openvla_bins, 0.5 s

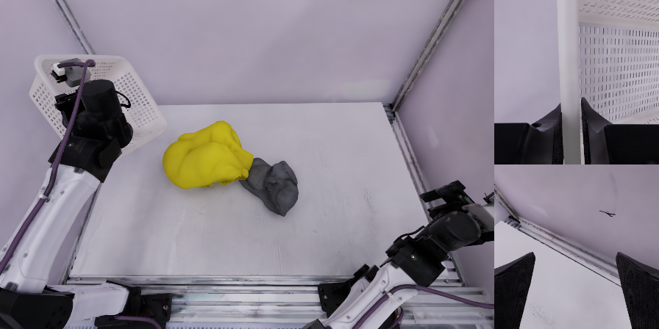R 506 91 633, 80 -49 35, 58 78 -24, 88. L -405 -101 608, -84 -38 40, 54 -49 68, 12. Camera 829, -3 -55 -83

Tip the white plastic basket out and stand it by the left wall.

128 128 128 128 128 128 255 115 167 147 153 152 96 0
